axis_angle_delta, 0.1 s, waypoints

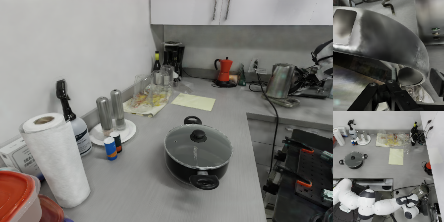R 222 -787 124, 57 -45 -69, -81 -45 -38, 52. Camera 255 647 491, 56 -68 -47, -77 -64 1

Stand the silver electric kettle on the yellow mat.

position: 0.3 -1.0 -1.3; rotation: 0.64 0.75 -0.17 0.6; gripper: 5.2
